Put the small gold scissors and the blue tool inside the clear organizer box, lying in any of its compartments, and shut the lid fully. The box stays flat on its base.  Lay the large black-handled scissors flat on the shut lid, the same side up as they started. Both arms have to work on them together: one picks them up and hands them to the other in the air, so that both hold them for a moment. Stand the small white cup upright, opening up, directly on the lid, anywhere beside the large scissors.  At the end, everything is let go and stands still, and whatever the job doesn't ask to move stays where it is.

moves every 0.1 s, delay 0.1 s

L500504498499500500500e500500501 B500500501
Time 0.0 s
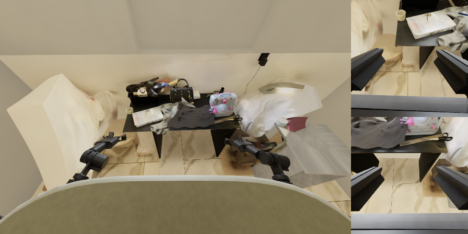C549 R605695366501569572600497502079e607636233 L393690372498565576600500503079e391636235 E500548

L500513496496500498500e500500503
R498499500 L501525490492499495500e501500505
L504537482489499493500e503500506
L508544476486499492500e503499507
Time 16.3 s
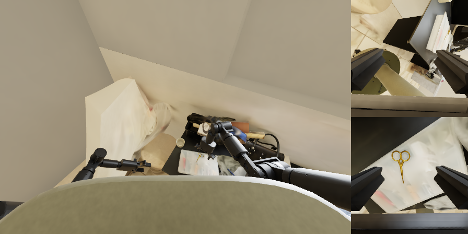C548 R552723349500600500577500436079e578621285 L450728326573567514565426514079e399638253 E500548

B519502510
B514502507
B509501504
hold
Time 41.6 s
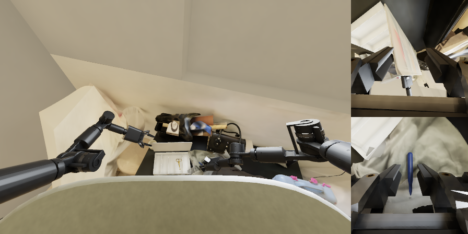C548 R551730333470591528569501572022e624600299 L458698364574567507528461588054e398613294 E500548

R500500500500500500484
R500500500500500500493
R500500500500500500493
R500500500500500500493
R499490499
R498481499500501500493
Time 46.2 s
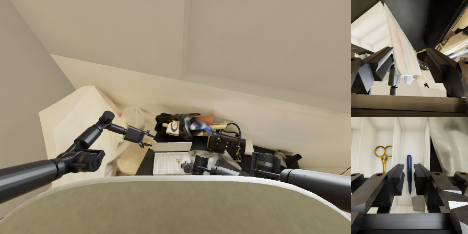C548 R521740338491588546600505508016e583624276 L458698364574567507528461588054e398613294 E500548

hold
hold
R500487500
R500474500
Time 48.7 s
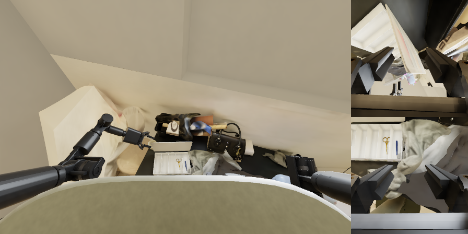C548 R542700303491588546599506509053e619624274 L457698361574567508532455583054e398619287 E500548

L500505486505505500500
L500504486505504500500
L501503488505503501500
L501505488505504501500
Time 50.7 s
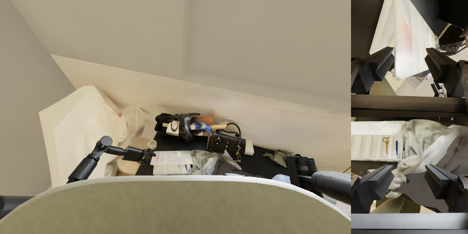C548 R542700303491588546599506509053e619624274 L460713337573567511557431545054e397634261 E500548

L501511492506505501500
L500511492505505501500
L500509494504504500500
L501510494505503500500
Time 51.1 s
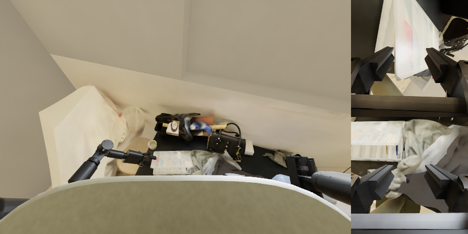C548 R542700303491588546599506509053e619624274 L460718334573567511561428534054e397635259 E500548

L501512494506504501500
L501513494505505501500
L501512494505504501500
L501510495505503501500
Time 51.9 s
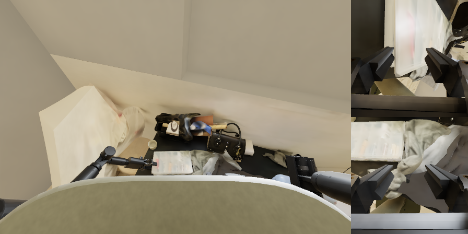C548 R542700303491588546599506509053e619624274 L461728329573567512565426516054e397635258 E500548

L501509498503501501500
L495507498
L489506499
L488507499
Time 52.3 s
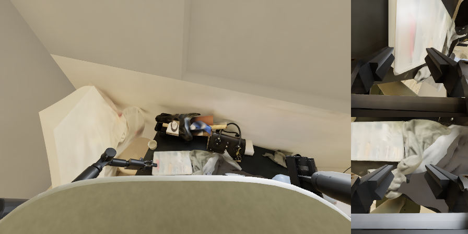C548 R542700303491588546599506509053e619624274 L460732329573567513566426512054e396635259 E500548

L488507498
L494483498502503500500
L500461497504506501500
L509470492507511503496
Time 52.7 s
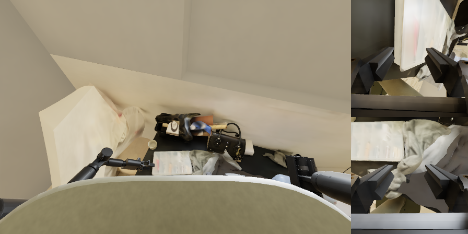C548 R542700303491588546599506509053e619624274 L456728329573567513566426509054e394635257 E500548

L516483491510514504500
L518486493511514504500
L518486494511515504500
L518486494510515503500
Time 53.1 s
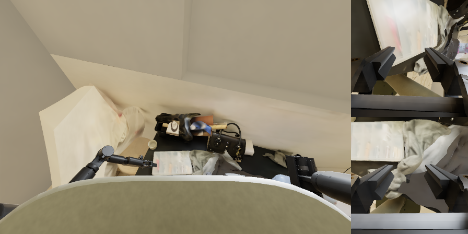C548 R542700303491588546599506509053e619624274 L462719326572569509570430485050e394636253 E500548

L517486494511515503500
L517486495511515504500
L517487495510514504500
L517486495511514503500
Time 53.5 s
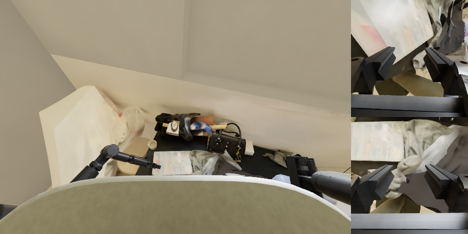C548 R542700303491588546599506509053e619624274 L470713324569572504567438458050e394636253 E500548

L517486495511515503500
L516487495511515504500
L517486496511515504500
L517486496511515503500
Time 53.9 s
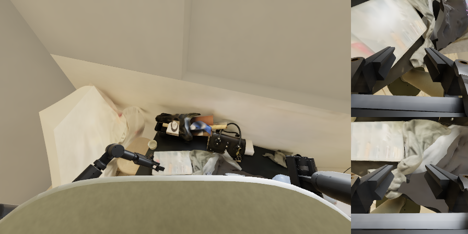C548 R542700303491588546599506509053e619624274 L477708321566575501557451435050e395636255 E500548

L516486495511514503500
L517486495511514504495
L517486495511515504495
L517486496511515504500
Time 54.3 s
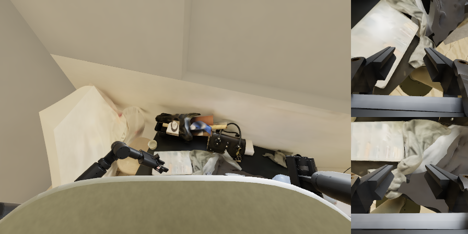C548 R542700303491588546599506509053e619624274 L484702319561579499543466416047e397636258 E500548

L517486496511515504500
L518486496511514503500
L518485495511514503500
L518485495510515504500
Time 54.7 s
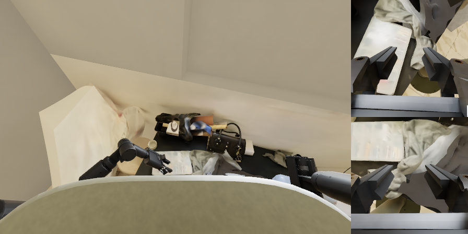C548 R542700303491588546599506509053e619624274 L492696317557582500524483404044e400635263 E500548

L518485496510514504500
L515487497509511502500
L512490497507509502500
L506495498503505501500
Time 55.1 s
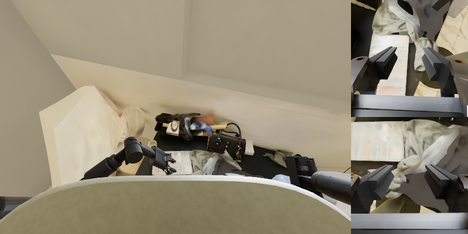C548 R542700303491588546599506509053e619624274 L499690316553585501506497400044e403633268 E500548

L501498501
hold
Le503501496
Le503501496
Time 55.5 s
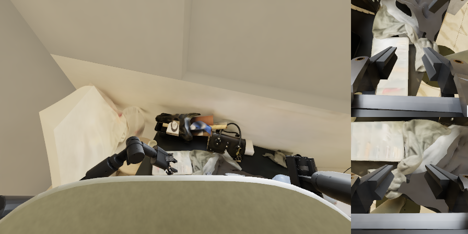C548 R542700303491588546599506509053e619624274 L500689316553585501502500400044e404632269 E500548

hold
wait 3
B498496494
B496492488
B494489484
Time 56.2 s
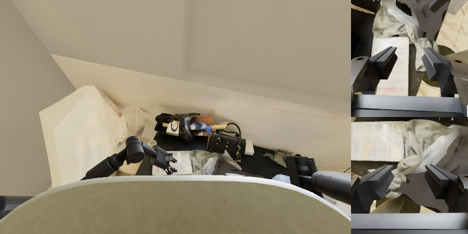C548 R542700303491588546599506508053e620624273 L500689316553585501502499400044e405633269 E500548

B493487482
B492486480
B491486480
B491486480
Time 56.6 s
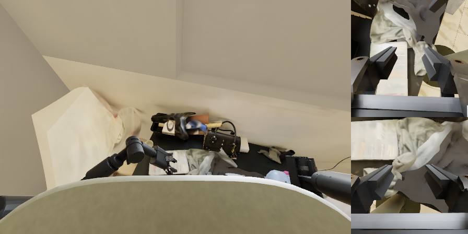C548 R540697300491588547600506507053e617621270 L498685314553585500501499400044e402629267 E500548

B491486480
B491487480
B491487480
B491487480
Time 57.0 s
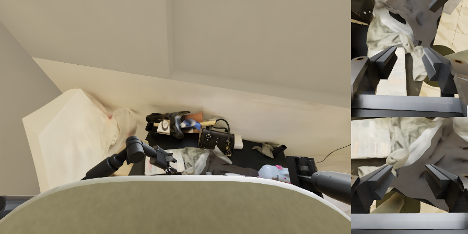C549 R545704303491588547600506507053e622628273 L503693316553585500501499400044e407637270 E500548

B491487480
B491486479
B491486479
B491486480
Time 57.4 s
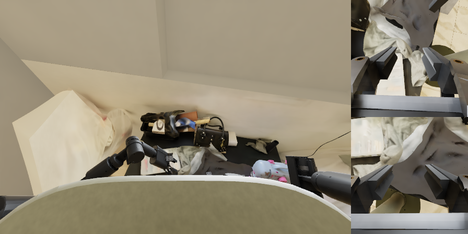C548 R542698298491588546599506508053e620622269 L501687311553585501502499400044e405631264 E500548

B491486480
B492487480
B494490485
B496494491
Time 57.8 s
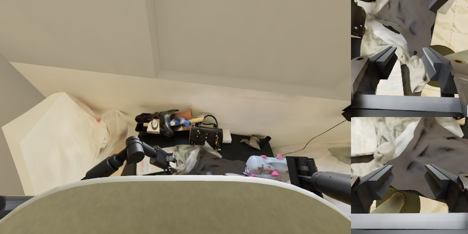C548 R541699298491588547600506507053e618623267 L499688312553585500501499400044e403632265 E500548

hold
hold
hold
hold
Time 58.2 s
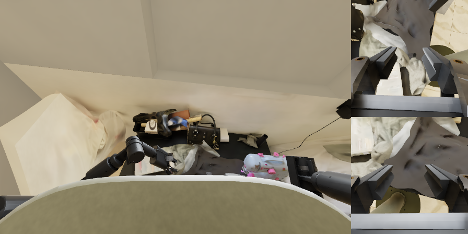C548 R541700302492588547600506506053e618624270 L499689316553585499499499400044e403632271 E500548

hold
R505501499500502500500
R511503497499505501500
R513504496499505501500
R512503497499504501500
R513503496499505501500e509494505
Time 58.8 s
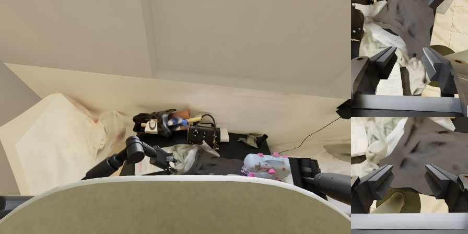C548 R545701301494589546600507500053e620624269 L499689316553585499499499400044e403632271 E500548

R513503496499505501500e508493506
R513503497499504501500
R514503497499505501500
R513503497499505501500
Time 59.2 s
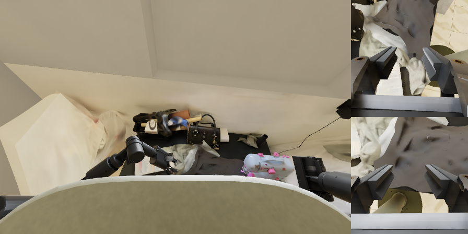C548 R551703299496589545599509492053e624622269 L499689316553585499499499400044e403632271 E500548

R513504496499505502500e510494503
R512503497499504502500e509493506
R512503498500504501500
R513503497500505501500
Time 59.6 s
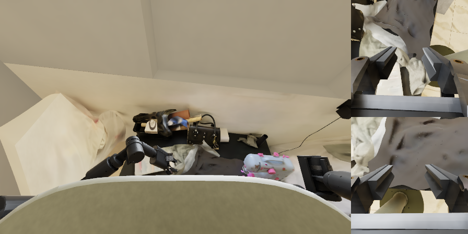C548 R556704297497590544598511484053e628620269 L499689316553585499499499400044e403632271 E500548

R513503496499505501500
R513503496499505501500e508493504
R513503496499505501500e508492506
R513503497499505501500
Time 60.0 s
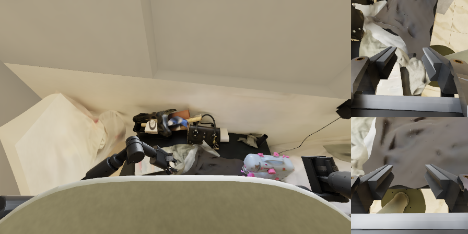C548 R561706295499590543596513476053e632619268 L499689316553585499499499400044e403632271 E500548

R513503497499505501500
R513503497499504502500
R513504496499505502500e509492504
R513504496499505501500e507492506
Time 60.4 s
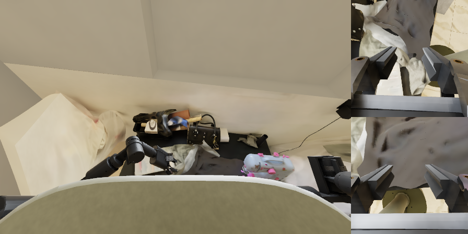C548 R567707294499591542594515469053e636616267 L499689316553585499499499400044e403632271 E500548

R512502497499504501500
R513503497499505501500
R514503496499505501500
R513503496499505501500
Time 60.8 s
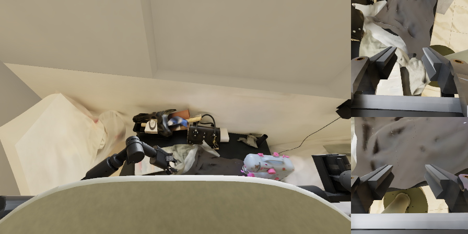C548 R573709292501591541591516462053e639614268 L499689316553585499499499400044e403632271 E500548

R512503497499505501500e507491505
R513503497499505502500e507490507
R513502497499505502500
R514503497499505501500
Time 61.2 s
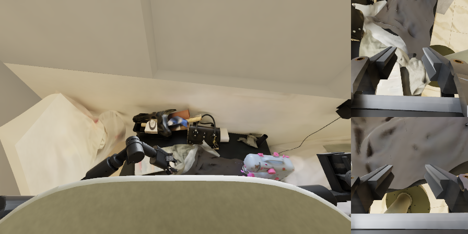C548 R577710290502592539587518454053e643611268 L499689316553585499499499400044e403632271 E500548

R513503496499505501500
R514503496499505501500
R512502497499504501500e506491504
R512502497499505501500e506490506
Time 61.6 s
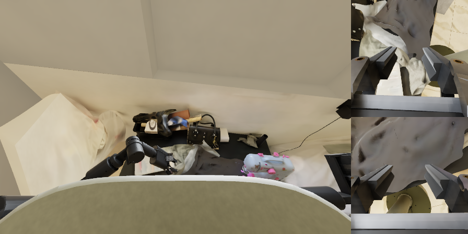C548 R583712289503593538583519448053e647608266 L499689316553585499499499400044e403632271 E500548

R513502498499505501500
R513502497499505502500
R513502496499505502500
R514502497499505501500
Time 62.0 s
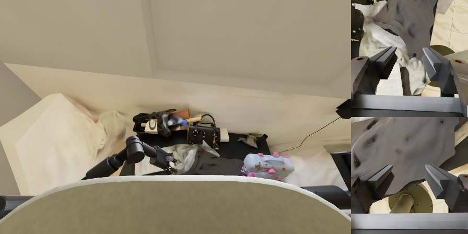C548 R588712288503593536579520442053e649605266 L499689316553585499499499400044e403632271 E500548

R514503497499505501500e506491503
R511502497499504501500e504491506
R511501498499504501500
R512502497499505502500
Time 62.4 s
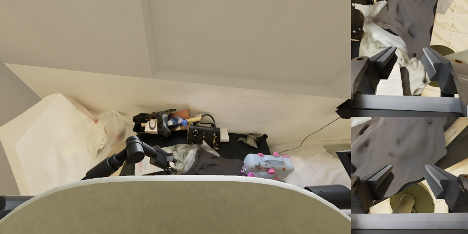C548 R593713286504594534573521435053e653602266 L499689316553585499499499400044e403632271 E500548

R514502497499506501500
R514502497499506501500
R513502496499505502500
R514502496499505501500e507490500
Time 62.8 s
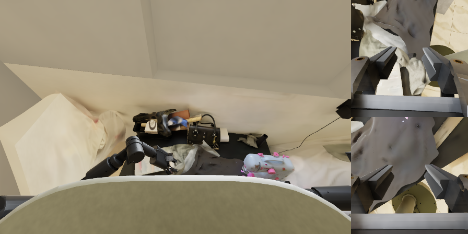C548 R599714284504594533567521429053e656598264 L499689316553585499499499400044e403632271 E500548

R510501498499504501500e503493503
R510500499500504501500
R513501498500505501500
R514502496499506501500
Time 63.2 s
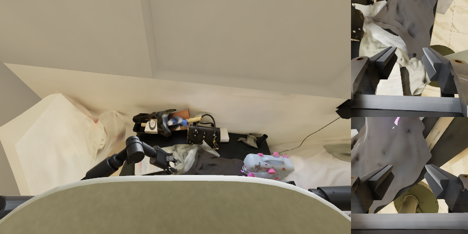C548 R604715283505595531562522424053e659595263 L499689316553585499499499400044e403632271 E500548

R513501496498506502500
R514501497499506502500
R514501497499506501500
R508500499499503501500
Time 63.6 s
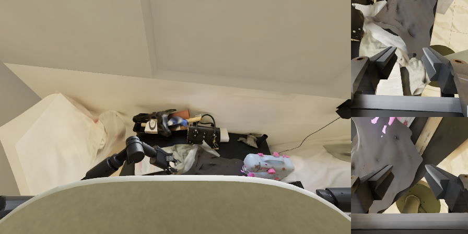C548 R610716281505596529554522419053e662591260 L499689316553585499499499400044e403632271 E500548

R508500499499503501500
R512501497499505501500e507494488
R514501497499506501500e508493486
R515501496499506502500
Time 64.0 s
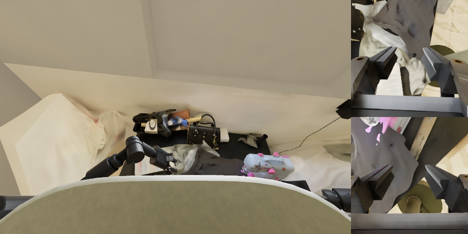C548 R614716281505596527548521415053e664589257 L499689316553585499499499400044e403632271 E500548

R514501496499506502500
R514501497499506501500
R513501497499506501500
R513501497499506502500
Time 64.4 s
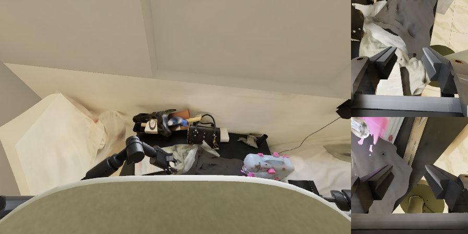C548 R620717279505597525540521411053e667585254 L499689316553585499499499400044e403632271 E500548

R513501497499506502500
R514501497499506501500e506493488
R514501497499505501500e505494487
R514502496498506502500
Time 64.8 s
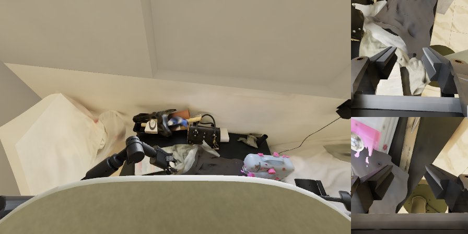C548 R625717278505597524531521407053e669582251 L499689316553585499499499400044e403632271 E500548

R509501497499504501500
R509501498500503501500
R512501500499504501500
R514501499499505501500
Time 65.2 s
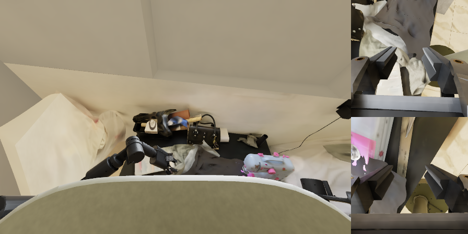C548 R630718276504598522524520405053e671579248 L499689316553585499499499400044e403632271 E500548

R513501499499505501500
R514502498499505501500
R514502499499504501500e503495490
R515502499499504501500e503495490
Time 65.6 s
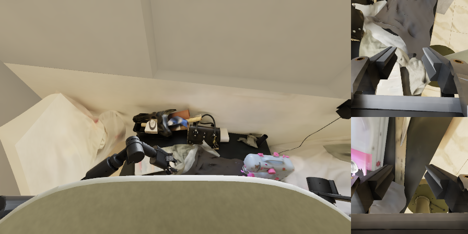C548 R636719276504598520518519403053e672577247 L499689316553585499499499400044e403632271 E500548

R511501497499505501500
R510501499500503501500
R512502500500503501500
R514502500499504501500
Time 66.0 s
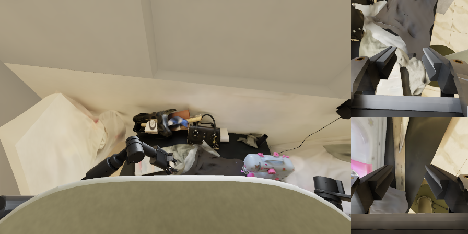C548 R641719276504598519512519402053e672575245 L499689316553585499499499400044e403632271 E500548

R513502501499503501500
R514502501500504501500
R514502500500504501500
R514502500499503501500
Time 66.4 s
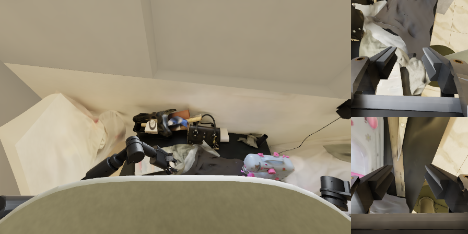C548 R647721276503598518506518402053e673573244 L499689316553585499499499400044e403632271 E500548

R513502501499503501500
R512503502500503501500
R512503502500503501500
R513503502
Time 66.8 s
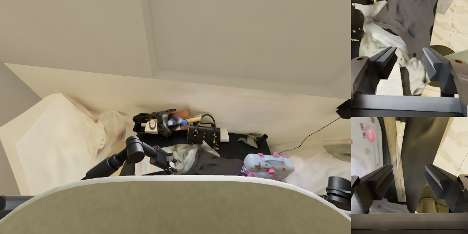C548 R653722276503599517502517401053e673572244 L499689316553585499499499400044e403632271 E500548

R513503503499502500500
R513502503499503500500
R512502503500503501500
R513503502
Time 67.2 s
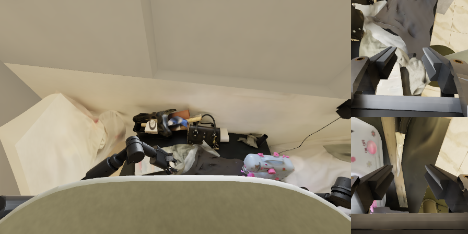C548 R659723277503599516499516401053e673571246 L499689316553585499499499400044e403632271 E500548

R512503502500503501500
R512503503500503501500
R512503504
R512503504500503501500
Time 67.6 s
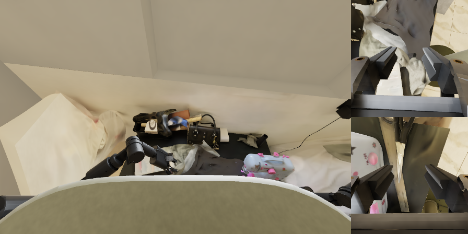C548 R665725277502599516497516401053e673571247 L499689316553585499499499400044e403632271 E500548

R511503503499504501500
R511502503499504501500e500505491
R510502502e500505490
R510503500
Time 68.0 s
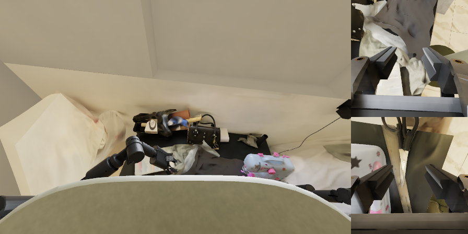C548 R669726280502599515494515401053e673573246 L499689316553585499499499400044e403632271 E500548

R509502501500502500500
R507502501
R507502501500501501500
R504501500
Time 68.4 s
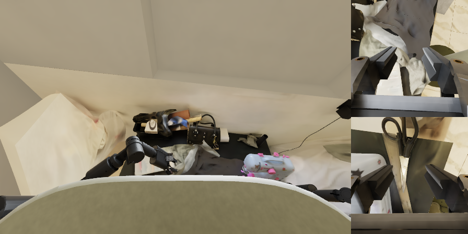C548 R673727280502599515493515401053e673575244 L499689316553585499499499400044e403632271 E500548

R503501499
R505501500500501500500
R505501501
R504501501
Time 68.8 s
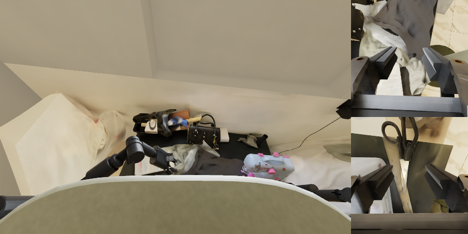C548 R675727280502599515491515402053e672576243 L499689316553585499499499400044e403632271 E500548

R504500501
R504501500499501500500
R504501500
R504500501
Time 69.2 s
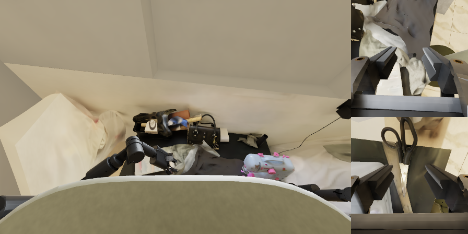C548 R677728279502599514490514402053e672576243 L499689316553585499499499400044e403632271 E500548

R503501501
R503501501500501500500
R504501501
R504501501
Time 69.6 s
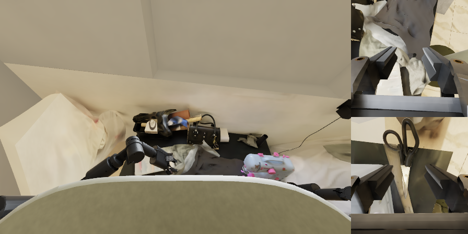C548 R679728280502599514490514402053e672577242 L499689316553585499499499400044e403632271 E500548

R503501500
R503500500
hold
hold
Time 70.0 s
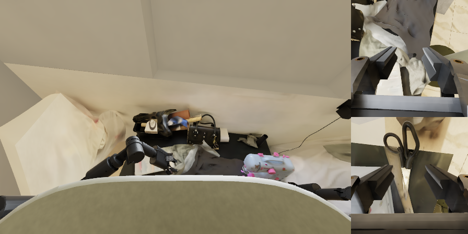C548 R680728281502599514489514402053e672579242 L499689316553585499499499400044e403632271 E500548

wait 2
R500510505500501500500e496512502
R498532512500503500500e486536506
R492547513500504501500e477551507
R488539506500503502500e479541505
